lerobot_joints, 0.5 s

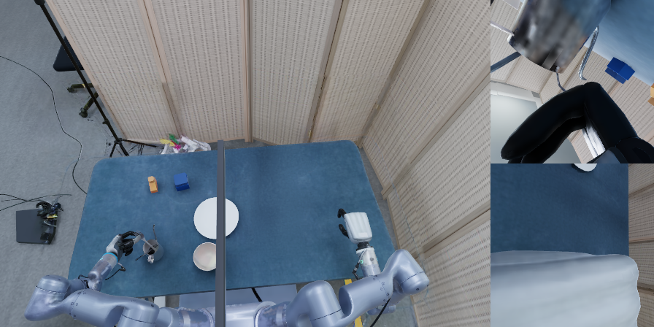R joints 15 -66 -16 -91 -78 105 -1, 333 -406 233, 46 47 -75, 83 8 56, 24, tips -13 100 106, -31 123 131, -29 79 78, -42 81 65, -57 77 56. L joints -22 -69 -4 -77 80 34 -99, 371 389 105, 59 -81 -4, 65 51 -56, 2, tips 9 97 103, 29 106 138, 31 72 91, 42 74 73, 59 72 66. Camera -94 -32 1301, 55 -2 -83, -6 -100 -1
{"right_j1.pos": 15.4, "right_j2.pos": -65.7, "right_j3.pos": -15.9, "right_j4.pos": -90.8, "right_j5.pos": -77.5, "right_j6.pos": 105.1, "right_j7.pos": -1.3, "right_grip.pos": 24, "right_thumb_x.pos": -13.2, "right_thumb_y.pos": 100.3, "right_thumb_z.pos": 105.7, "right_index_x.pos": -31.1, "right_index_y.pos": 123.0, "right_index_z.pos": 130.9, "right_middle_x.pos": -29.1, "right_middle_y.pos": 78.7, "right_middle_z.pos": 77.9, "right_ring_x.pos": -42.4, "right_ring_y.pos": 81.2, "right_ring_z.pos": 65.2, "right_little_x.pos": -56.7, "right_little_y.pos": 76.9, "right_little_z.pos": 56.4, "left_j1.pos": -21.9, "left_j2.pos": -68.7, "left_j3.pos": -3.5, "left_j4.pos": -77.1, "left_j5.pos": 80.2, "left_j6.pos": 33.5, "left_j7.pos": -99.2, "left_grip.pos": 2, "left_thumb_x.pos": 8.7, "left_thumb_y.pos": 96.7, "left_thumb_z.pos": 102.9, "left_index_x.pos": 29.0, "left_index_y.pos": 105.7, "left_index_z.pos": 137.5, "left_middle_x.pos": 31.2, "left_middle_y.pos": 71.9, "left_middle_z.pos": 91.0, "left_ring_x.pos": 42.0, "left_ring_y.pos": 73.7, "left_ring_z.pos": 72.6, "left_little_x.pos": 58.9, "left_little_y.pos": 72.4, "left_little_z.pos": 65.5}

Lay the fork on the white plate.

{"right_j1.pos": 15.4, "right_j2.pos": -65.7, "right_j3.pos": -15.9, "right_j4.pos": -90.8, "right_j5.pos": -77.5, "right_j6.pos": 105.1, "right_j7.pos": -1.3, "right_grip.pos": 30, "right_thumb_x.pos": -13.2, "right_thumb_y.pos": 100.3, "right_thumb_z.pos": 105.7, "right_index_x.pos": -31.0, "right_index_y.pos": 122.9, "right_index_z.pos": 130.9, "right_middle_x.pos": -29.1, "right_middle_y.pos": 78.7, "right_middle_z.pos": 77.9, "right_ring_x.pos": -42.4, "right_ring_y.pos": 81.2, "right_ring_z.pos": 65.2, "right_little_x.pos": -56.7, "right_little_y.pos": 76.9, "right_little_z.pos": 56.4, "left_j1.pos": -23.3, "left_j2.pos": -62.4, "left_j3.pos": -3.1, "left_j4.pos": -79.6, "left_j5.pos": 84.2, "left_j6.pos": 32.6, "left_j7.pos": -106.0, "left_grip.pos": 0, "left_thumb_x.pos": 8.7, "left_thumb_y.pos": 96.7, "left_thumb_z.pos": 102.9, "left_index_x.pos": 29.0, "left_index_y.pos": 105.7, "left_index_z.pos": 137.5, "left_middle_x.pos": 31.2, "left_middle_y.pos": 71.9, "left_middle_z.pos": 91.0, "left_ring_x.pos": 42.0, "left_ring_y.pos": 73.7, "left_ring_z.pos": 72.6, "left_little_x.pos": 58.9, "left_little_y.pos": 72.4, "left_little_z.pos": 65.5}
